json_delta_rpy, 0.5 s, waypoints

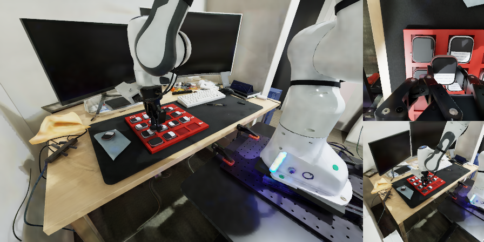R 401 219 63, -3 -2 -100, 99 -13 -3, 41. Camera -3 475 368, 61 -60 -52, -70 -72 1

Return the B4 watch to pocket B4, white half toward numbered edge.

{"arm": {"position": {"x": -36.4, "y": -74.3, "z": -3.5}, "rotation": {"roll": 1.0, "pitch": -1.7, "yaw": 0.8}, "grip": 0.31}}
